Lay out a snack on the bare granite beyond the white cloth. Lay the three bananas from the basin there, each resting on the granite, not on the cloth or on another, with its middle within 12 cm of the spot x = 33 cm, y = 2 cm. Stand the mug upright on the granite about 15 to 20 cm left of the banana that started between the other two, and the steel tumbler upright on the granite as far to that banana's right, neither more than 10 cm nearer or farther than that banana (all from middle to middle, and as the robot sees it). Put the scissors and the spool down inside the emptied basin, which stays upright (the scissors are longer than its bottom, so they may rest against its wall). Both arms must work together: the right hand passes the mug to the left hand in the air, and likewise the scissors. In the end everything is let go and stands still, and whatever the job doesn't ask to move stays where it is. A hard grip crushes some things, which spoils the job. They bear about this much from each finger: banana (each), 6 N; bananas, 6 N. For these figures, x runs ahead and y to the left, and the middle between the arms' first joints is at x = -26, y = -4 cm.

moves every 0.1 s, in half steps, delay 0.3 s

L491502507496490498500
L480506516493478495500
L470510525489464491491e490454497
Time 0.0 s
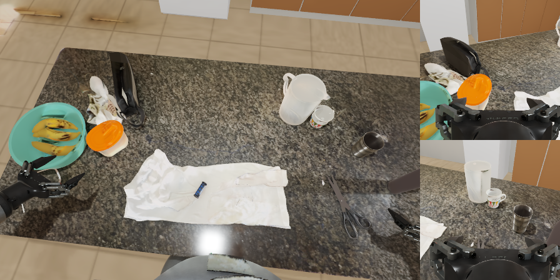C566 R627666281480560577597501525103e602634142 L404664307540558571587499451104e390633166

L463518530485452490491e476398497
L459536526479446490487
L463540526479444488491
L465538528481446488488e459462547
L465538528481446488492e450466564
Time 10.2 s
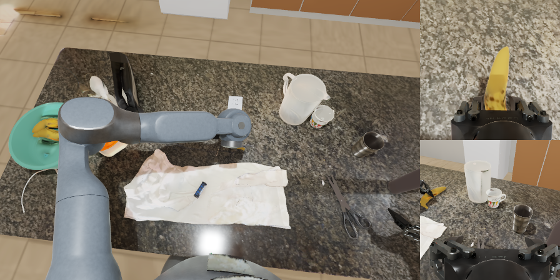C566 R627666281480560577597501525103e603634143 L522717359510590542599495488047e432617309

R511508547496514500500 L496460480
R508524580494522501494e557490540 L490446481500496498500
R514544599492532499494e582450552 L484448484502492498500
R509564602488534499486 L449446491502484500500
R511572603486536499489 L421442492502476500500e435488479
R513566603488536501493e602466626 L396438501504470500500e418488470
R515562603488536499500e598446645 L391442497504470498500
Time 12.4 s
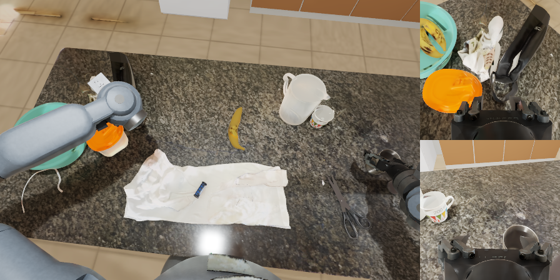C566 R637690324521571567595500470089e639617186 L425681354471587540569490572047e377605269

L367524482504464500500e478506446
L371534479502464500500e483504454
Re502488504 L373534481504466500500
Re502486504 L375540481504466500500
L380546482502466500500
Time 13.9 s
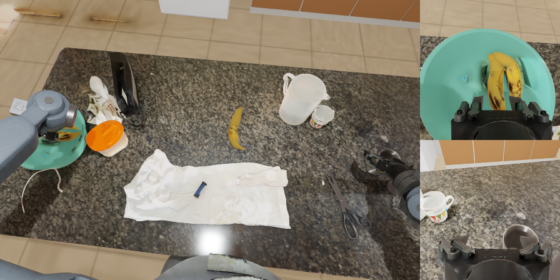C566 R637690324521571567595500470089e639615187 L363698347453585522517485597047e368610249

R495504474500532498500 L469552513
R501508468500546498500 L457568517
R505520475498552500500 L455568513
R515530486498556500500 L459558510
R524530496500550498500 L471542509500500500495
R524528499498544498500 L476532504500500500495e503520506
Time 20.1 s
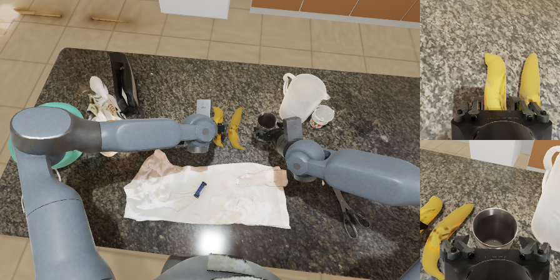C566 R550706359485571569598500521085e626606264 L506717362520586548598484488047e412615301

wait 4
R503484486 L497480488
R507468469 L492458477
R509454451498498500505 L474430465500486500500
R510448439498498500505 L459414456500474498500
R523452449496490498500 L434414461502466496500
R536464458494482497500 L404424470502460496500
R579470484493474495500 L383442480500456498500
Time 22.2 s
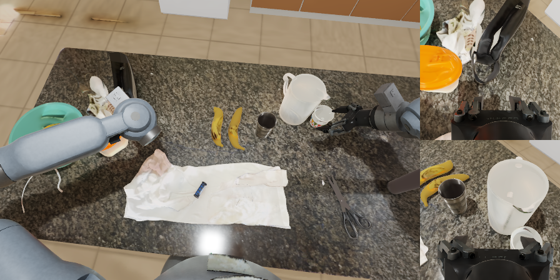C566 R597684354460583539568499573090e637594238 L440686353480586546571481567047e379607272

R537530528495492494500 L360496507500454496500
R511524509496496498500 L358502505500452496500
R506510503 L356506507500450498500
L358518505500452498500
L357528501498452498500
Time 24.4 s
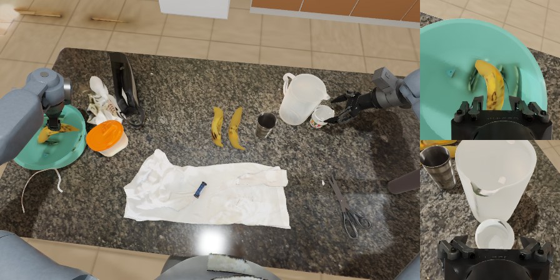C566 R605701368455587523545500589090e622601268 L353708359456589509486483598047e375614266

R502500504502500498460 L492516505500500500495
R502500500500500498460 L500508500500500500495
R500500500500500500460 L502500502500500500495
R502500500500500500460 L502500502500500500495
L502500502500500500495
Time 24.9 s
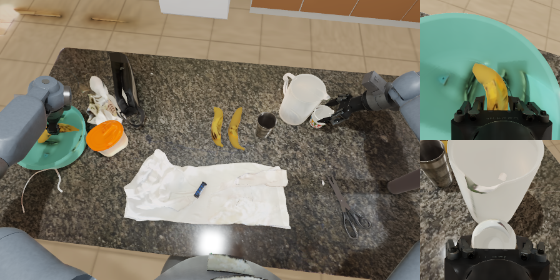C566 R604706370456587523546500589073e620604271 L348717359456589508486485598041e377620268

L502500502500500500495
L502500502500500500495
L502500502500500500508
L504482496
L505466489
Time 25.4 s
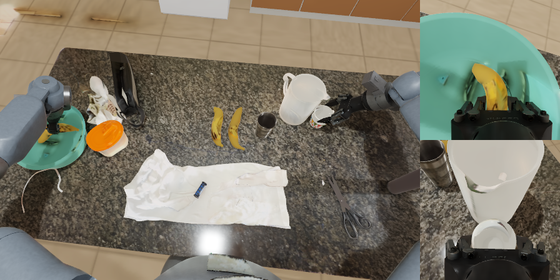C566 R604706370456587523546500589073e620604271 L348717359456589508486485598037e377619268

L503432488
L505410485
L505400493
L506402495
L504424498
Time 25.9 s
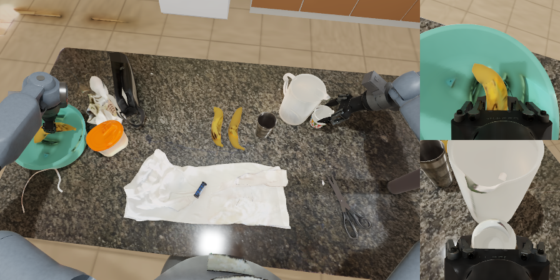C566 R604706370456587523546500589073e620604271 L349708357456589507486486598037e375617265

L502444500
L500474498
L498488500
hold
hold
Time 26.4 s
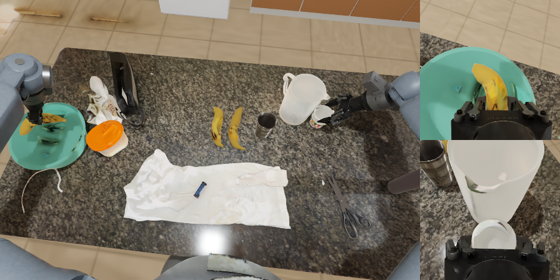C566 R604706370456587523546500589073e620604271 L350690355456589507486485598037e373612261

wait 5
R503486494 L522490502500508500500
R509472487 L544482501500516500500
R507448471500506500490 L585474501500530500500
R503436453500512502490 L610470498500540500500
R477440430500514502490 L632472496502546498500
R452456410500514502490 L636478492502546498500
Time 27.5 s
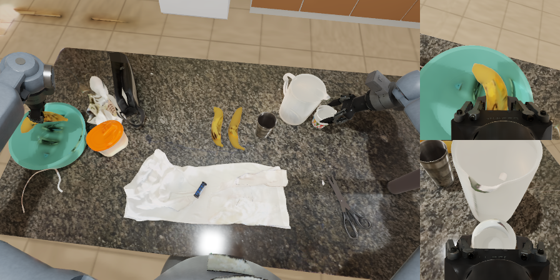C566 R606703368457587523547500588073e623602267 L355687355456589511494485599037e372611259

R412468395500512504490 L637484488500546500500
R394474390500516504490 L639488485500546500500
R369476403498516504490 L639492487500546500500
R357476419500514504490 L640496489500546500500
R347478442500514502490 L640500495502546500500
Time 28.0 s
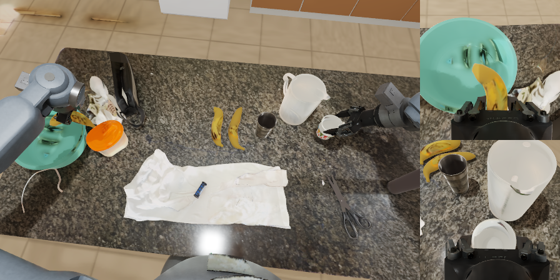C566 R600692349462587531561499579073e635592244 L387681353464590526531485594037e370610255

R345482456500516502490 L640502495502546498500
R342486474500514502490 L639510499500546500500
R345492484498514500490e459452591 L637514504498546500500
R349496496498516500490e436436615 L636520508498546500500e532486559
R356494505500516498490 L632524510500544500500e537486561
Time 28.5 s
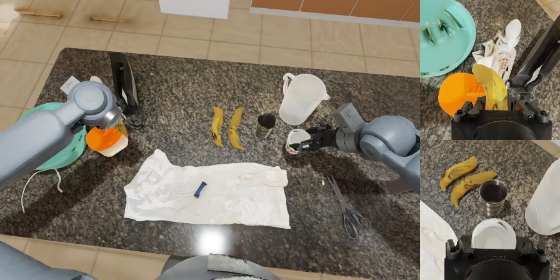C566 R567687335468587538576499565073e637592236 L420681352477589539565484574037e373610261

R362496510500516498490 L628526517500544500500
R365498512500516500490 L625532521500544500500
R397500511500512502490e414474585 L620542528498542500500
R427500512500508500490e432478557 L618546534498542500500
R469498511 L611554539500542500500
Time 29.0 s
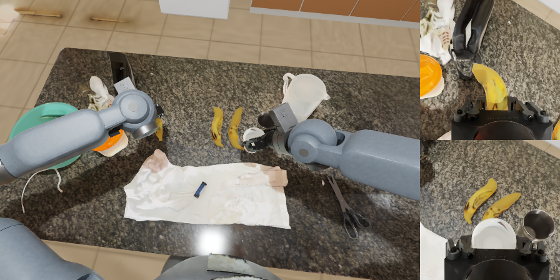C566 R531686336475587542586500551073e621582262 L455686355494589545589485542037e382608276

R486494505 L605564539500542500500
L582580532498538500500
L561588526498536500500
L526584513498522500500
L509572505498512500500
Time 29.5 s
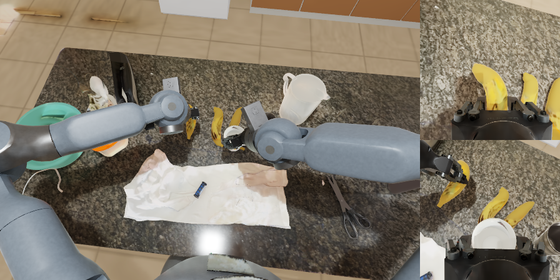C566 R518686338478587544588499547073e609579274 L484699363513589544599484504037e395612290

L500550502
L502536500
Re494488499 L502518500500500500514
Re494488499 L502508500500500500511e509482507
L504502500500500500507e507480507
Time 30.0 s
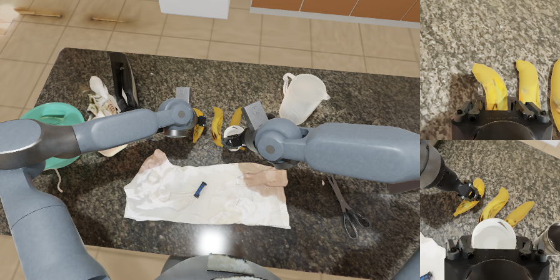C566 R518686338477587544589500547073e609578274 L490715366519590540598485488037e400618294

L502500502
hold
hold
hold
hold
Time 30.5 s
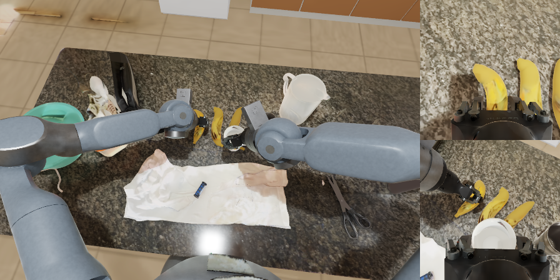C566 R518686338477587544589500547073e609577273 L490717366519590540598485488047e401616295

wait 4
L495478490
L492458481
L491438473513516493506
L494430464525532485506
L498446440530540481512
L514456426534546478509
L523470415532548479514
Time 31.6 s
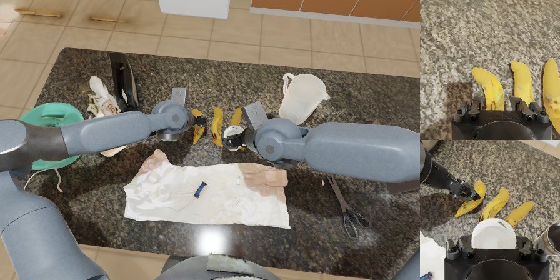C566 R518686338477587544589500547073e608577273 L489708363525586545596483480050e395613289

L527474417532546479509
L534476422534546478513
L539478428534546480509
L543478435534544480514
L546478443534544478509
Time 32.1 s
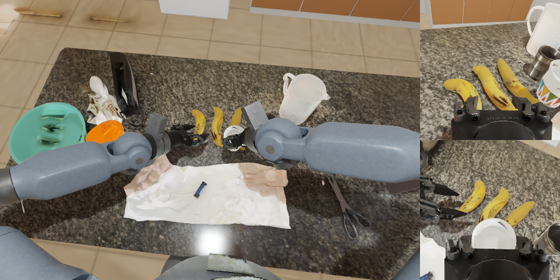C566 R518686338477587544589500547073e608577273 L494696347560561552575480437067e376614268

L550488463532544481514e520502536
L556498480532542483510e539504568
L569510507523526490507
L575528526510510497500
L565522521504504498500
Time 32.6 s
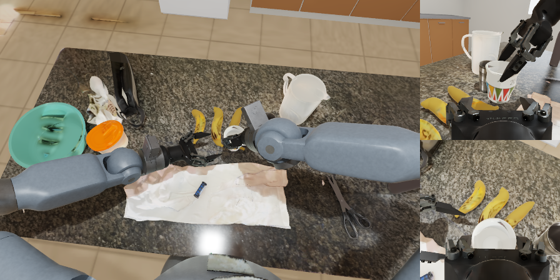C566 R518686338477587544589500547073e608577273 L508689332588531535538494408086e376617267

L542514520e544496552
L517510512500500500460e528484533
L506502503500502502460
L496502502500500502460
L502500496500500500460
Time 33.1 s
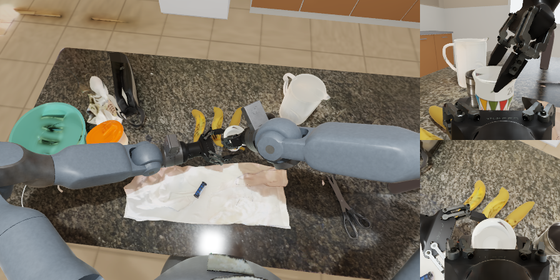C566 R518686338477587544589500547073e608577273 L523693336592525529530500405086e388619283

L502500496500500500460
L502500496500500500460
hold
hold
R498500502502500502514
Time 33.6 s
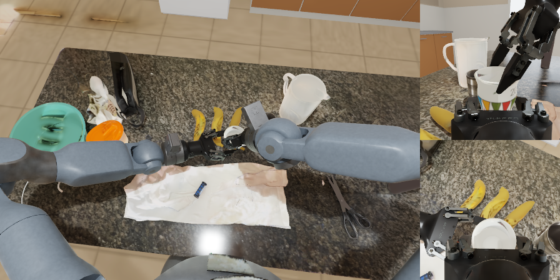C566 R518686338477587543589500547073e608577273 L523694337592526529530500405064e389618285

R498500502502500502514
R505478489500500500512
R513462474 L499500506e507488509
R519448472 L472502503500490500490e491484491
R523452467 L448498501502482500490
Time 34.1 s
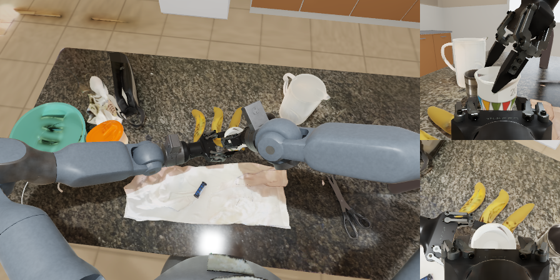C566 R518685338477587544589500546084e609577272 L523694336592526529530500404064e389618284

R552470462 L416506519500468500490
R580488459500502500500e562494417 L400508543500456500490
R610516454498504500495e574512400 L390514562498448500490
R620526453498502500495 L390516566498446498490
R625536449496504500493 L389516574500444498490
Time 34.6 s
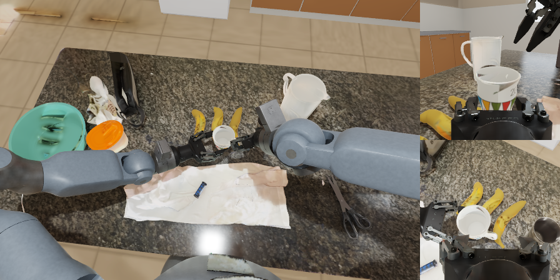C566 R527675331477587544589500546086e618574260 L510695340586526545546501411064e384616279

R621536447 L387518574500444498490
R619536441498504500494e557572357 L389516574500446498490
R616534438e535554352 L387516576500446500490
R612528434498504500495 L408526564500454500490e524510534
R610526432 L431534550500462500490e533514543
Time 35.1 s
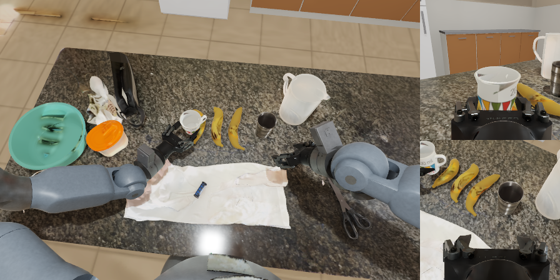C566 R558681320479587544590499544078e636584230 L481699358554526580583500444064e379619272

R613524424498504502495e444364409 L461548528500474500490
R635526407498506500500e421332422 L481554512500482500490
R648526396498508498488e414354431 L494548503500492500490
R638524395498508496490e426398449 L496532502
R612524398498506498493 L494516505502500500521
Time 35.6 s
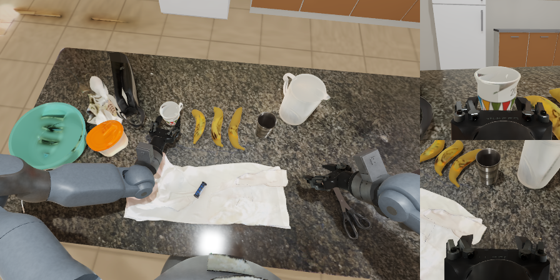C566 R582688305478587544590501543071e636579204 L463707371523526594597500476064e385624279

R600522399498506500500 L498506504500500500521e511494513
R591526408496506498500 L498500502500498502519e509490513
R584530417496506498500 L498498502500500502507
R553534450
R530536477 L496502500
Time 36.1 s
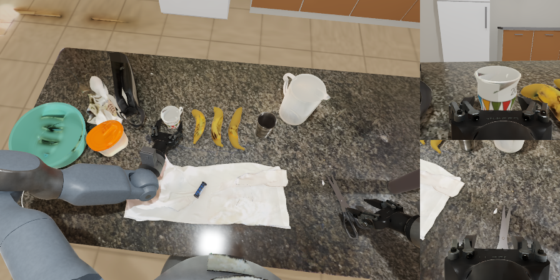C566 R612693281481588544592500539061e621556193 L463713371521526594598500478080e388627282

R505524493 L496502500
R501510492
R500504496
R500504496
R500504496
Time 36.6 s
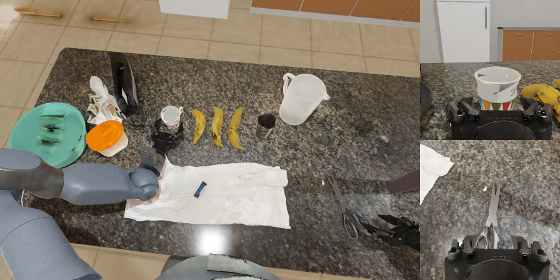C566 R622699273482588544593500537061e621557193 L463713371521526594597500478084e389627283

R497504494
R498504496
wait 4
L494494481
L490488459
L485482429498508502494
L487478413497518506494
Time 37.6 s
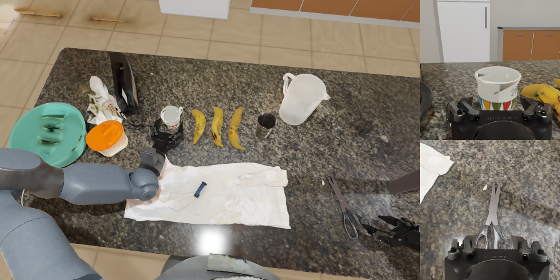C566 R622700272482588543593500538061e621557193 L462713370521526594597500478084e388626282

L491480416492534517500
L504480427488548523500
L510472441489552525500
L520472442489552525500
L524468445491552525500
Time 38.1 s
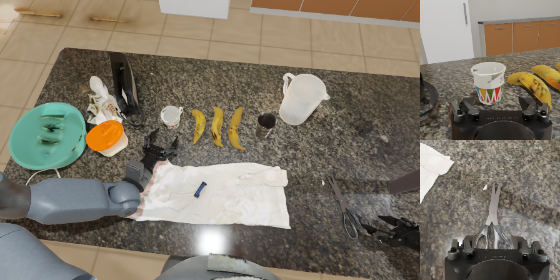C566 R622700272482588543593500538061e621557193 L461709352537532587591508459079e377618268

L527470447491552525500
L527470449491552525500
L527468449491554525500
L527468451493554525500
L525472451493552527500
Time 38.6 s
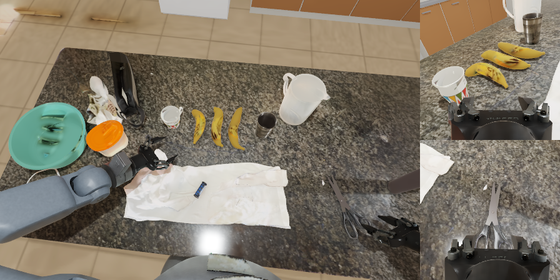C566 R622700272482588543593500538061e621557193 L467705336563554556556519419079e367610245

L527474449491552527500
L529472449491554527500
L525476449491554527500
L525476449491554527500
L527486451491552525500
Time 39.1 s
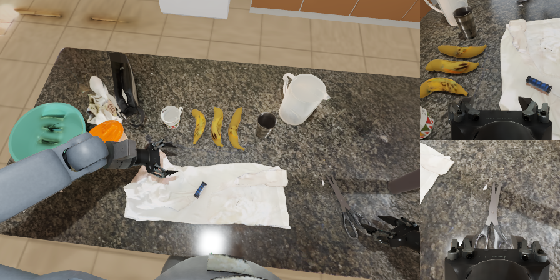C566 R622700272482588543593500538061e621557193 L474699320566573516505517402079e369605249

L529496455493552525500
L521512468494540519500
L516520482495528515500e549488563
L505516493497514508500e524504534
L504504500
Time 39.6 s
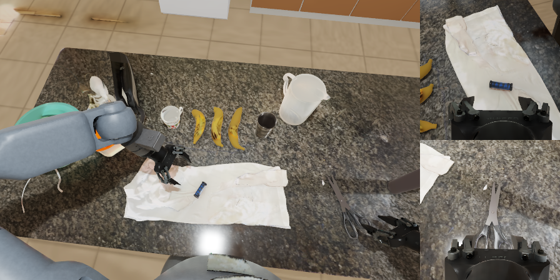C566 R622700272482588543593500538061e621557193 L481696307547586482457504410079e380591270

hold
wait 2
R495522511 L506516495
R488546519 L513530491
R481574532 L522554480498504500500
R482588540 L529572473498506500500
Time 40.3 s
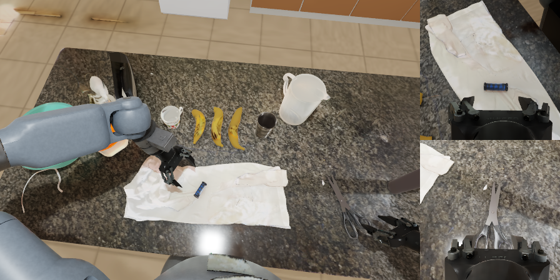C566 R622701273482588543593500537061e622558194 L483698305541588476449501414079e386591278

R485570534 L529572473
R493548525 L526562477
R501522514500502498460 L519546486
R503508506500502498460 L511534489
R504498502500500498460 L506518495500502500460
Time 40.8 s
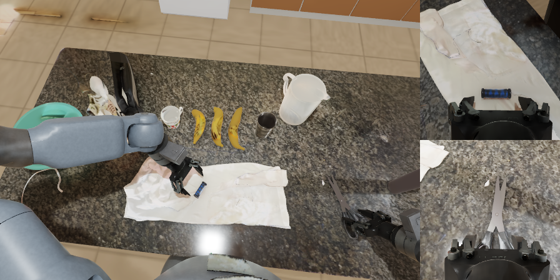C566 R617718280482588543593501538061e634574198 L489712301540588475447501415079e391595285

R500498500500500500464 L502508498500502500460
R500500500500500500464 L500502500500500500460
R502500500500500500464 L500502498500500500460
R502498500 L500502498500500500460
R500498500 L500502498500500500460
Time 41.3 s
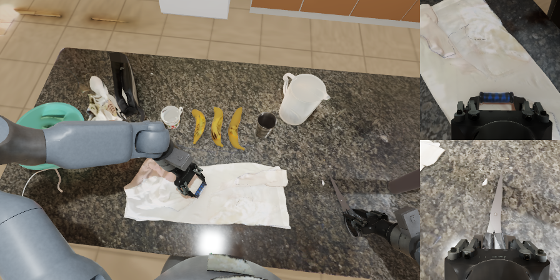C566 R617720281483588543593500537037e635577199 L491718299540588475446500416059e394598288

R500500502
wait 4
R500474500500496500490 L500474500500498502490
R498450500500494500490 L498450500500496502490
R475430513504486500490 L485418506502488500490
R448424522504480502490 L468404505504480498490
R411436533504472502490 L436414505504478498490
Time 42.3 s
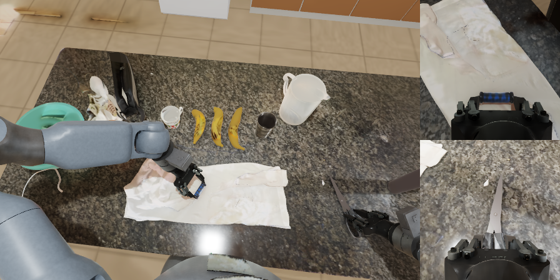C566 R617717281482589543592500538037e634575199 L491715299539588475447499415059e392597286

R386450544506468501490 L407432500504476500490
R364468546506468503490e518524518 L384458504504472500490
R362478549506468503490e529548527 L378472503504474498490
R362486545506466501490 L372482507502472500490
R364486546506466501490 L373482515504470500490
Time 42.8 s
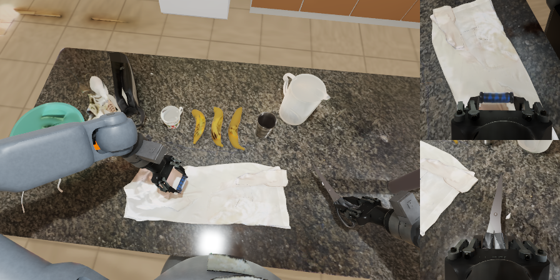C566 R599702288473587541582499557037e632571197 L474697300543589485464501407059e376596262

R362484547506468503490 L372482526506470497490
R362482549507468505490 L373482531506470497490
R365482550511468509490 L369482540506470499490e508550427
R412480541507484505490 L423488528504482498490e502508466
R414484543506478497490e501482621 L418492525500482500490
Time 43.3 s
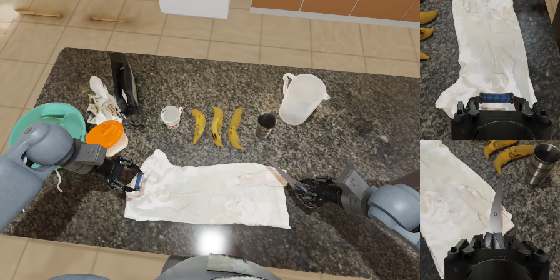C566 R566699299462586534562496578037e641597204 L440693301545589497487503401059e365620225

R381482553506470495490e492466670 L391488534502476500490
R348478564508460495490e476466710 L365486550504470500490
R333478572509454493490e456464732 L367486556504470500490e498482498
R335478576511452491490e435464728 L368484562504470500490e493468511
R358480569511460493490e423476681 L370486564502470502490
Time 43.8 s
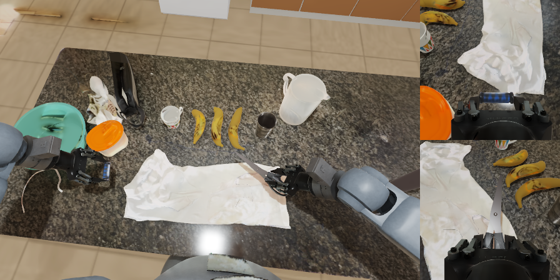C566 R543697307451582531550497587037e641621220 L414691309544589508507506400059e366627215

R377488557508468499490 L372486568504468502490
R377490553506470501490 L377484575504470500490
R377488555506470499490 L380486579504470500490
R375486557506470499490 L380496581504470502490
R376486559506470501490 L382504579502470500490
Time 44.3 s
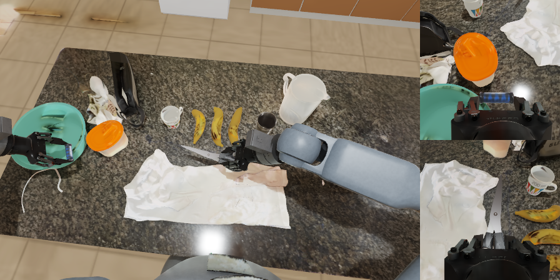C566 R504693321444581517516490598037e625617264 L383688325540589521532509405059e365621220

R381490559506472501490e382472583 L398534565502472500490
R385490558508472499490e377474571 L411560554502474502490
R411492550506478499490 L436600527498474502490
R436494539504486500490 L454616519500472504490
R473498527 L476608503498480502490
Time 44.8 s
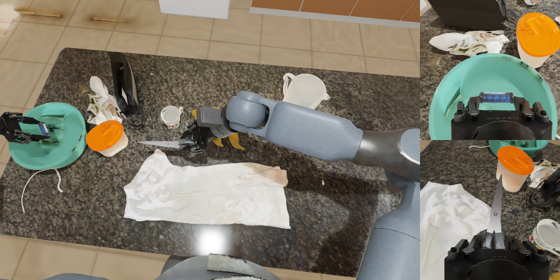C566 R472690332440580504487485598037e599614288 L358690345535587534553512416059e365611236

R493498513 L490584497498490500490
R505500506 L498550502
L496536496
L498514500500500500515
L498504502500500500515
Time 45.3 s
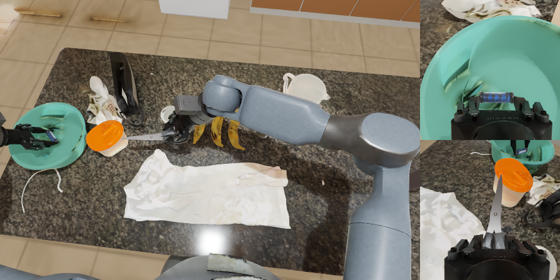C566 R460689338440580500478483596037e584612295 L351714349528588539566512426059e367609246

Re498486500 L498498504502500500513
Re498488500 L500498504502500500505e497506494
L500496502
hold
hold
